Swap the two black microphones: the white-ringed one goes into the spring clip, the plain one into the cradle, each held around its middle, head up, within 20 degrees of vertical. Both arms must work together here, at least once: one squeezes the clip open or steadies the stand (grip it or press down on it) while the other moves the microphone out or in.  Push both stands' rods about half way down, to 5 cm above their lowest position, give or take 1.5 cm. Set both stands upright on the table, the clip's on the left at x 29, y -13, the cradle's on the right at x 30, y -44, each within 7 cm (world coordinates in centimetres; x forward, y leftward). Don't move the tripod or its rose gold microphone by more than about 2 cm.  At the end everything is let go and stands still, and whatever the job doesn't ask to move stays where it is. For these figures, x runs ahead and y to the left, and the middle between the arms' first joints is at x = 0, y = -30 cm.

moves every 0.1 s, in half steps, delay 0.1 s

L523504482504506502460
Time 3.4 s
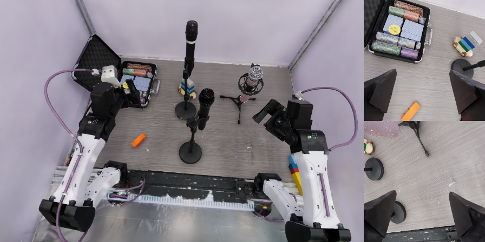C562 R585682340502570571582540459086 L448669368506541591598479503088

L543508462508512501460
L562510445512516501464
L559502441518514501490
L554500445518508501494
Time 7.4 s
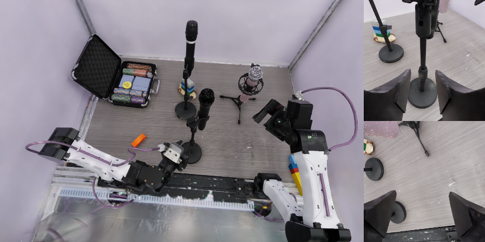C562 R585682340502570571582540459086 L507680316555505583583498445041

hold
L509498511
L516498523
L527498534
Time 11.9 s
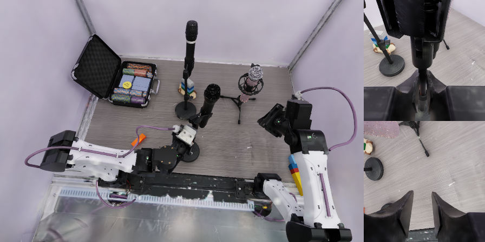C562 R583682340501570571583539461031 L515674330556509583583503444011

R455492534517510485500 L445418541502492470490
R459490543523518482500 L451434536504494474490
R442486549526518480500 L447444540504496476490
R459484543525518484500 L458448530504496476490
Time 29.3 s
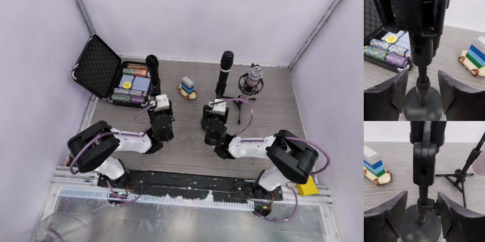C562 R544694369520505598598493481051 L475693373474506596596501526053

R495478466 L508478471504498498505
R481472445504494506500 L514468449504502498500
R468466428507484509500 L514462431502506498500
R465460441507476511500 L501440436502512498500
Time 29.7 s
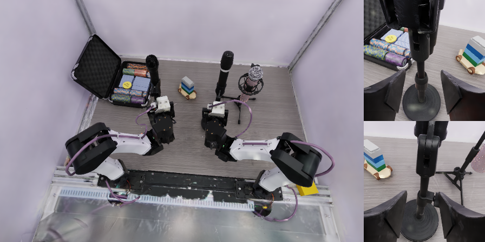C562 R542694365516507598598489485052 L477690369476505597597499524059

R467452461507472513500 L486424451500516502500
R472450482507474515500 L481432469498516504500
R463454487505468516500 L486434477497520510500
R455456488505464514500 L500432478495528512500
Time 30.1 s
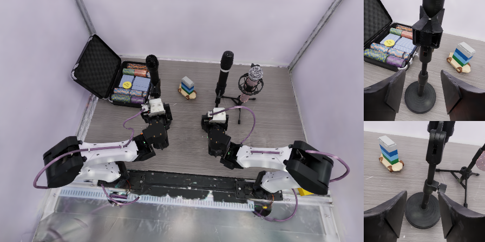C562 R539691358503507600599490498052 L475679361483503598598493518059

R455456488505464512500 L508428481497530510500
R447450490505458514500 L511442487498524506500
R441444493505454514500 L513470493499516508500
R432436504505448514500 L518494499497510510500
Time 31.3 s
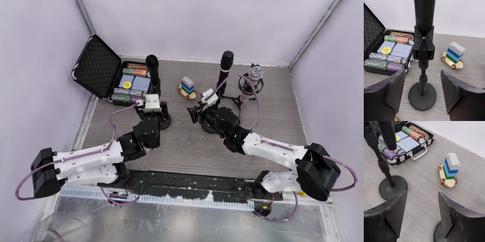C562 R513682365440514579579497561052 L475669358495505600600498505059

R424392522515454517500
R422390526515454517500
R432390530515462517500
R435388535516462519500
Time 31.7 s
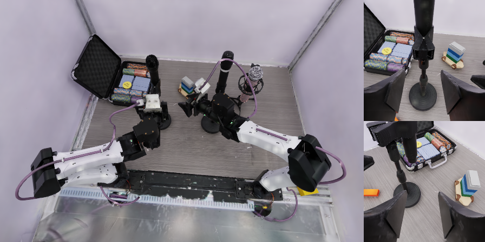C562 R502677369424514564564500577052 L476669358496505600600499505059

R438392525515462517500
R438390529517462517500
R454402522517474517500
R461408515517476515500
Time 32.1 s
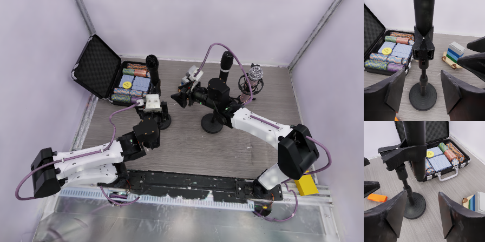C562 R494671373414512550551503586052 L476669358496505600600499505059

R465412513517480515500
R466406521517482515500
R472408522517484515500
R478412520517486515500
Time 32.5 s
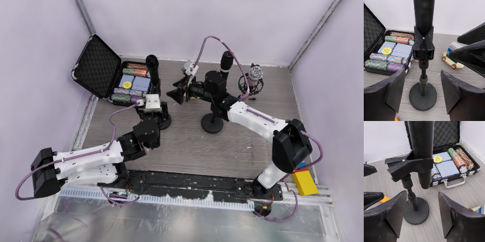C562 R489669375410512541542504591052 L476669358496505600600499505059

R479416518517488515500
R479418516517490515500
R479418516517490515500
R481418518517492515500
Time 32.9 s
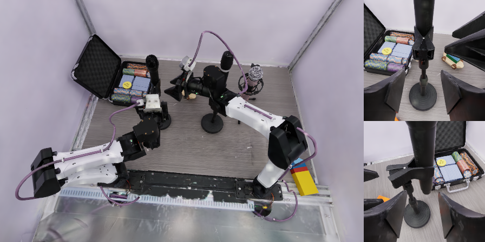C562 R486667376407511536536505593052 L476669358496505600600499505059

R487420515519494514500
R491422515519496514500
R493424513517498515500
R493424513519500514500
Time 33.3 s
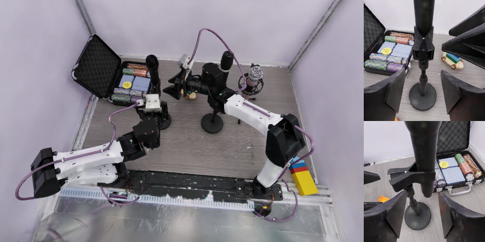C562 R485666376406511533533506594052 L476669358496505600600499505059

R495426512519502514500
R495426512519502514500
R495430512517502513500
R497442510515502511500
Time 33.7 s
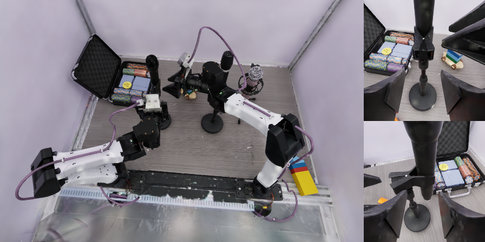C562 R485663377406508532533504594052 L476669358496505600600499505059

R499464508511502507500
R500488504
hold
R502504502
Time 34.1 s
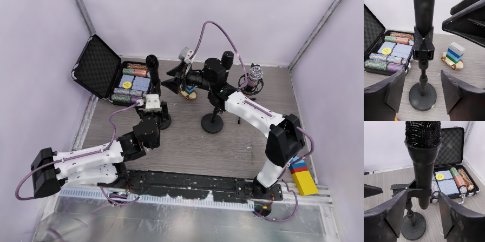C562 R484656378406502533533500594052 L476669358496505600600499505059

R502504500
R502506500
R502506500
R502506500
R502506500
R500506500
R500504500
R500506500
R500504500
R500506500
R500504500
R500504500
R500504500
R488502505498496500500 L499500510
R475500510500492500500 L500500522500502500500
R457500516500490500500 L501500534
R447494516502490500500 L501500540
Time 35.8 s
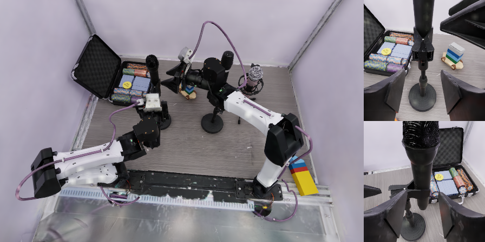C562 R483657380406502533533500594052 L475669359496505600600499505059

R448490508502490500500 L505498536
R461488495502490500500 L508498523502506498500
R463486489500490500500 L508496519502506496500
R465488489500492500500 L506498520502504496500
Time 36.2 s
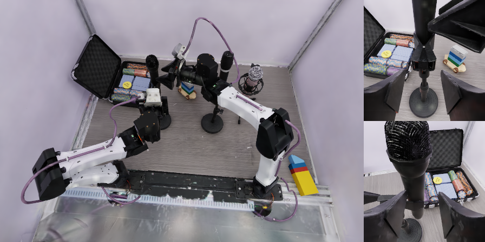C562 R478657384405503532532499595052 L475669364496505600600500504059

R463490493500492500500 L502500522
R463494493500492500500 L502500520
R465494493500494500500 L503498518
R467494495 L501496518
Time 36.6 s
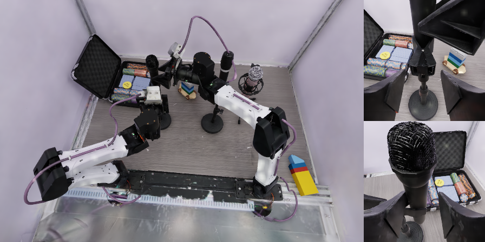C562 R475657384405503530530499595052 L475670366496505600600500504059

R467492495 L501496518
R473490494 L501496514
R479492494 L503496510
R485494491 L502496506
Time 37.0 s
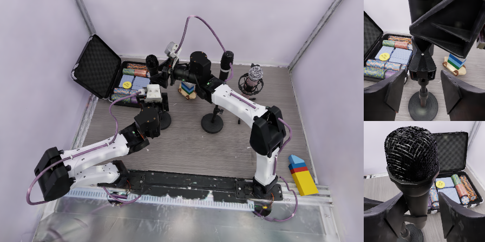C562 R472657384405503530530499596052 L476670368496505600600500504059

R485492493 L500496506
R485492491 L500498506
R485492491 L498498506
R487494491 L498498504
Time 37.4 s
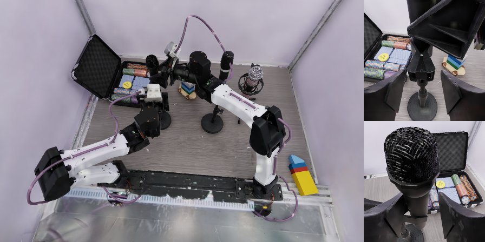C562 R471657384405503530530499596052 L476669369497505600600499503059

R492496495
hold
hold
hold
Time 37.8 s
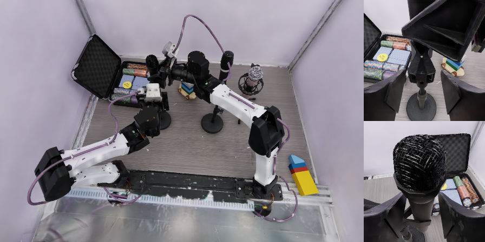C562 R470656383404503528528499596052 L476669369497505600600498503059

hold
hold
hold
R502498500500500500460 L498500500500500502460
R500498498500500500460 L498500500500500502460
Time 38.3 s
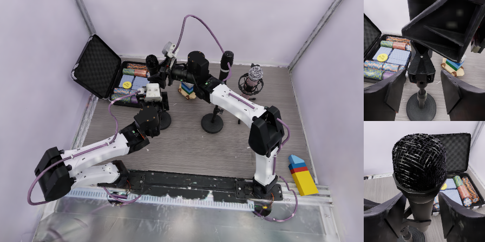C562 R470656383404503528528499596046 L476669369497505600600498503054

R500500498500500500460 L498500498500500502460
R500498494500498500467 L498500494500500500474
R500500494500498500467 L498500494500500500475
R500500494500498500467 L498500494500500500475
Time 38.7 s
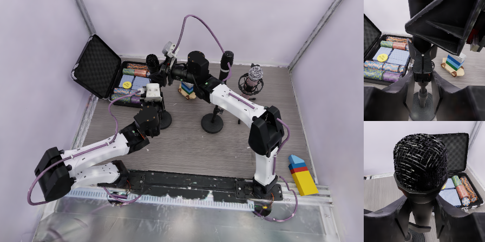C562 R470656384405503530530499595034 L476669369497505600600498503026

R500500494 L498500494
R500498494 L498500494
R500488494 L498500494
R500476494 L498500496
R500450494
R500424494
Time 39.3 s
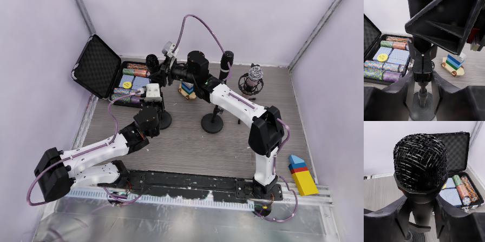C562 R470656384405504529529500596034 L476669369498505600600498502026

R500398494
R500384494504498506490
R500426494
R506454496496498502490
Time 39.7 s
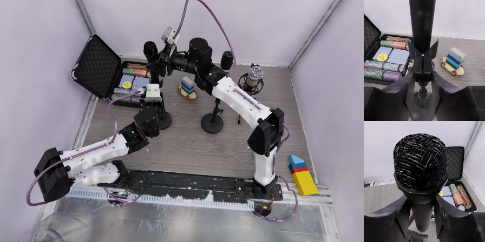C562 R470638383404499529529497596034 L476669369498505600600499502026

R510476495492498503490
R512472497493498507490
R512466499495498508490
R514456499497500512490
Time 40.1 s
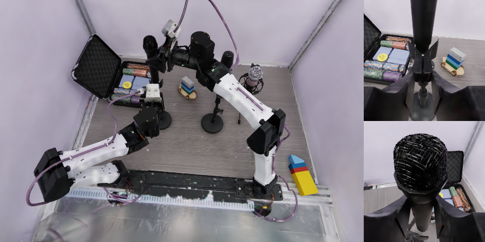C562 R471635383404500529529498596034 L476669368498505600600498502026

R516456499499500512490
R518454501499500514490
R520448500501500514490
R522444500503500516490
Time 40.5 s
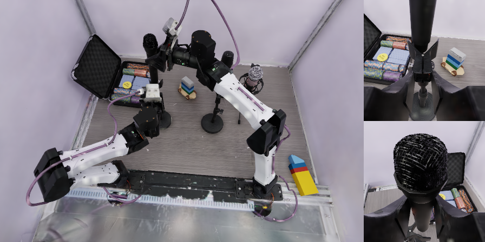C562 R471633382404498528528501596034 L476669368498505600600498502026

R524438500505500516490
R524434498507500517490
R524430496507500517490
R524432496509500517490
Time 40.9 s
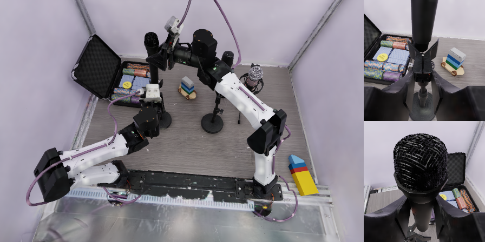C562 R471632382404497528528503596034 L476669368498505600600498502026

R522434494509500515490
R522438494509500513490
R522440494509502513490
R520442494509502513490
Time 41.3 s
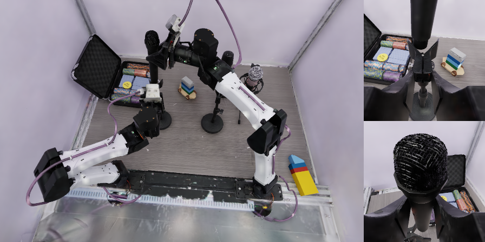C562 R472630382404496528528504596034 L476669368498505600600498502026

R520446496509502511490
R520448496509502511490
R517454493507500509490
R511462489507500507490
